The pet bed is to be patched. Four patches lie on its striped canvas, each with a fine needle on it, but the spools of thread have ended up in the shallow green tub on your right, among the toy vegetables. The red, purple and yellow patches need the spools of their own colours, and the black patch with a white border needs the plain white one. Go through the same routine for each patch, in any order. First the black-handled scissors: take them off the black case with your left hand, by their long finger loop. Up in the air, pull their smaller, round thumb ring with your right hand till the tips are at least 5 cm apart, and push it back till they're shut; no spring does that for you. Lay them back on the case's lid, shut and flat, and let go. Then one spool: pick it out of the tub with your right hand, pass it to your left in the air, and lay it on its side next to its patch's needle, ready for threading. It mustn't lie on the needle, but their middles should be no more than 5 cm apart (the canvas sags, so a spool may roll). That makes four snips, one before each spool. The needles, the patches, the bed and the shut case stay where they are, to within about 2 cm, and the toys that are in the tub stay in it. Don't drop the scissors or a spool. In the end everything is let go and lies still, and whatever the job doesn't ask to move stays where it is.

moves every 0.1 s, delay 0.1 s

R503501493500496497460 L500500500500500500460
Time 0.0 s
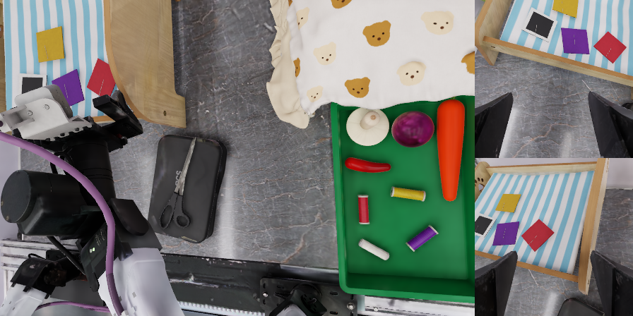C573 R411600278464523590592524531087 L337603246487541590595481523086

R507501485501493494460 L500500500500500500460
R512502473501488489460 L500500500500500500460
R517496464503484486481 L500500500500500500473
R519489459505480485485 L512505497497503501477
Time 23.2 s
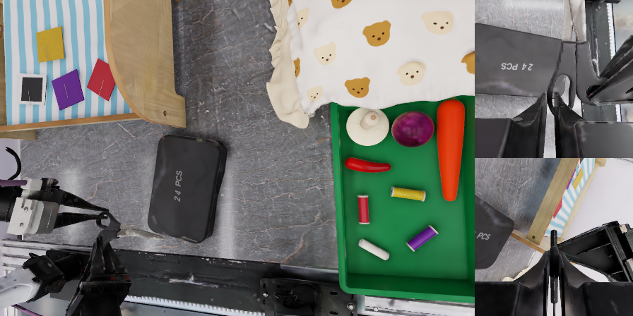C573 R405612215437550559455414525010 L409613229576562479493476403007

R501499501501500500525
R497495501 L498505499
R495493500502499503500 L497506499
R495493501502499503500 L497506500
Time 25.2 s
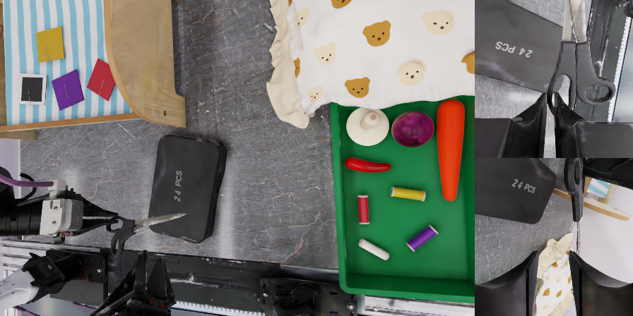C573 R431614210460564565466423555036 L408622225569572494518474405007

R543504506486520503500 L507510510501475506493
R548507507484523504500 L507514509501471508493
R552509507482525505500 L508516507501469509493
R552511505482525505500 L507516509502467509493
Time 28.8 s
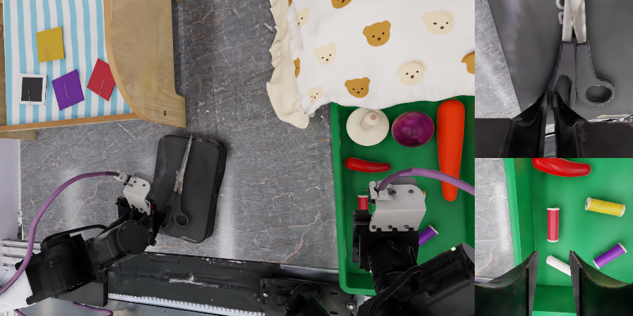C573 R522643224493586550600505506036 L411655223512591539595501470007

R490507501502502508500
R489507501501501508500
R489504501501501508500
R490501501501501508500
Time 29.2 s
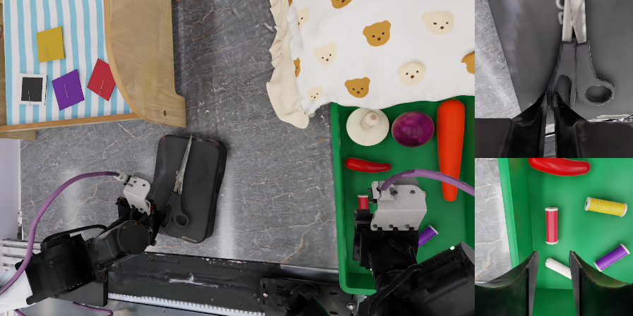C573 R523646224493586550600506504036 L411655223512591539595501470007

R490500501501501508500
R489500500501501508500
R489499500501501508500
R490499499501501507500
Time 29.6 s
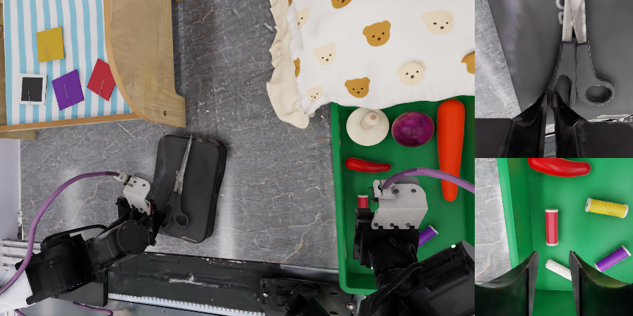C573 R523646224492586550600507504036 L411655223512591539595501470007

R491499499500500505500
R493500498500500504500
R495500498
R498500498
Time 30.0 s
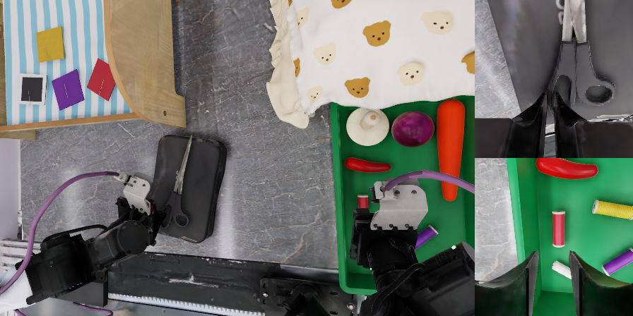C573 R521646225488585552599512503036 L411655223512591539595501470007

R499501499
R501500499
hold
hold
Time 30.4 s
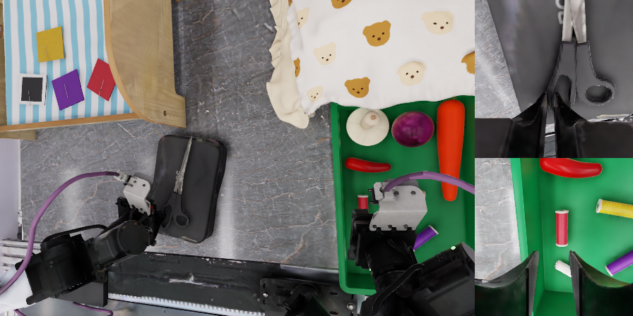C573 R520646224487584552599513503036 L411655223512592539595500470007

L500500500500500500514
L500500500500500500507
L500500500500500500506
hold
hold
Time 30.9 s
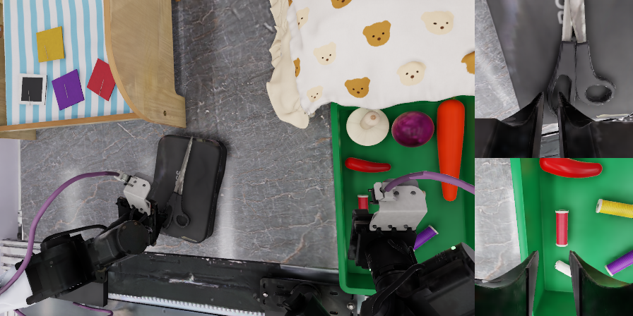C573 R520646224487584552599513503036 L411655223512592538595500470015

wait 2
R503511500
R505522499
R508532501 L500494500
R512535505 L500489500
R512529508502498497500 L499477502
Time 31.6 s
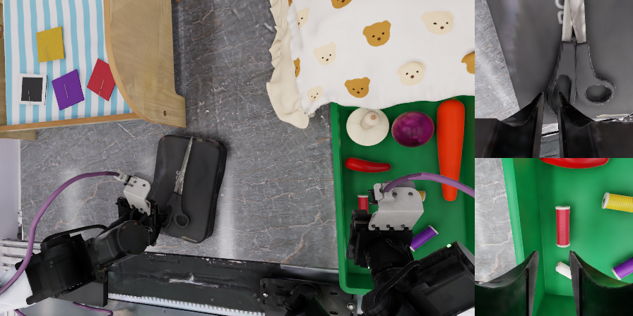C573 R520651223486585550599516502036 L411655223512592538595500470014

R510524508503498495500 L498465503
R508517507504498495500 L498455505
R506512506504498495500 L497455504
R506509506503498496500 L492463503
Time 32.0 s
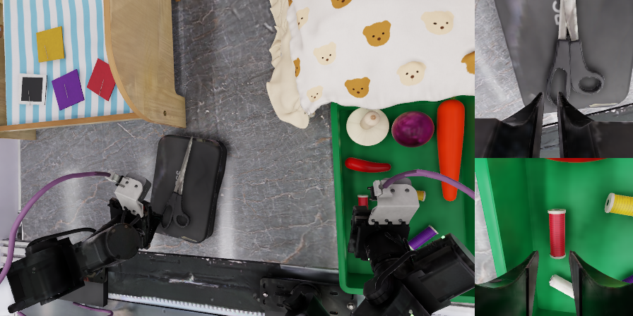C573 R520660223485585550599516502036 L412647223513591539595499470014

R505506506502499497500 L491473502499500503500
R503506505502499498500 L490479501499501504500
R502505504 L492481501499501503500
R501505502 L493482502
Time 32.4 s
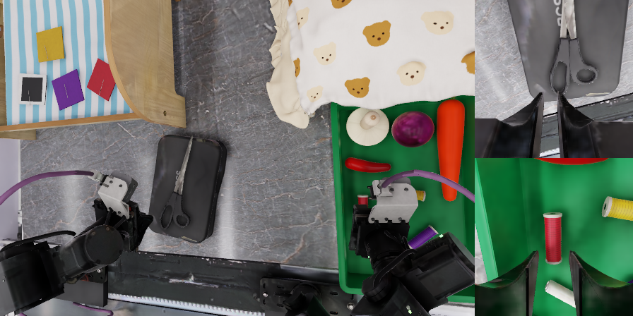C573 R521662223487585551599514502036 L411640224512591539596500471014

R501504503 L495482502
R501504503 L496482502
R500504502 L496482502
R500504502 L496482503
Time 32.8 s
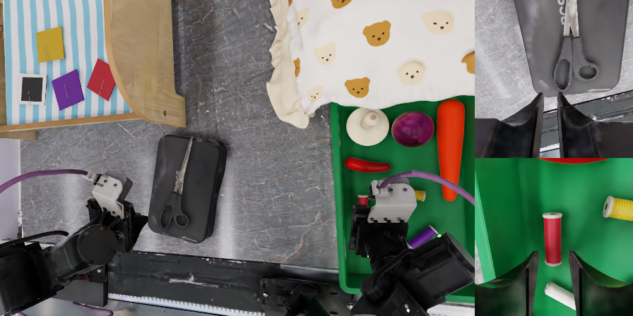C573 R521663223487585551599514502036 L410637224511592539596501471014

R500503502 L496485502
R501502503 L498488502
R501501503 L498490501
R501501503 L499491502
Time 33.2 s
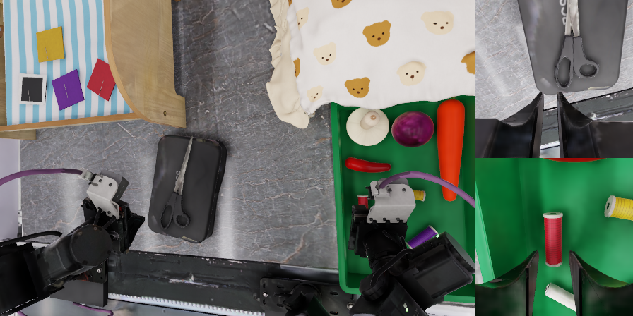C573 R521664223487585551599514502036 L410635225511592538596501471014

R501501503 L499491502
R500501502 L500491502
L500493502
L499495501
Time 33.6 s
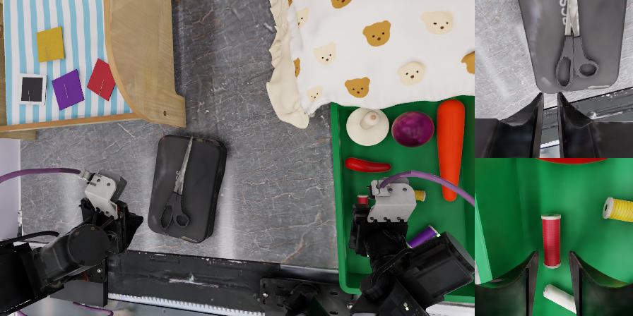C573 R521664224487585552599513503036 L410633225511592538595501470014

L499498500
hold
hold
hold
